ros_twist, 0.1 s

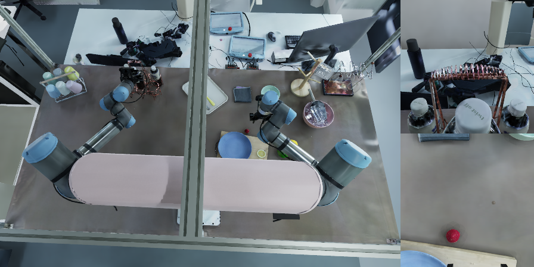R 485 -360 180, -1 0 -100, -1 -100 0, 58. L 761 430 265, 82 -2 -57, -3 -100 0, 62. Camera -142 -28 1608, 35 2 -94, 3 -100 -1

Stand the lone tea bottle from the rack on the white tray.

right_twist: {linear: {x: 0.000, y: 0.000, z: 0.000}, angular: {x: 0.00, y: 0.00, z: 0.00}}
right_gripper: {position: 0.058}
left_twist: {linear: {x: -0.001, y: 0.005, z: 0.053}, angular: {x: 0.00, y: 0.00, z: 0.00}}
left_gripper: {position: 0.022}
